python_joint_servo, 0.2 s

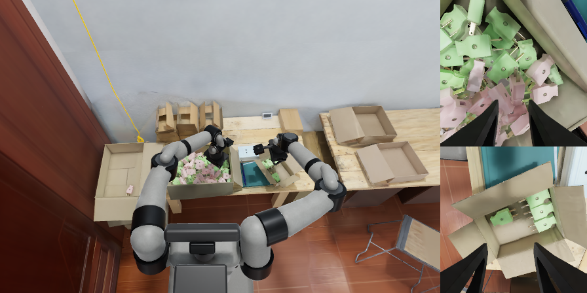R joints -71 59 -75 -88 1 14 -71, 449 -309 165, -6 0 -100, 100 7 -6, 48. L joints -74 -3 -82 -49 97 67 4, 449 -41 116, -6 -9 -99, -65 -75 11, 31. Camera -163 -34 1239, 54 -2 -84, -2 -100 1
right.servo_j([-1.247, 1.035, -1.312, -1.541, 0.021, 0.243, -1.231])
right.gripper.move(0.048)
left.servo_j([-1.296, -0.058, -1.437, -0.859, 1.685, 1.170, 0.063])
left.gripper.move(0.031)

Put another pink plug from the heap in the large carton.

right.gripper.move(0.050)
left.servo_j([-1.273, -0.094, -1.487, -0.819, 1.699, 1.129, 0.048])
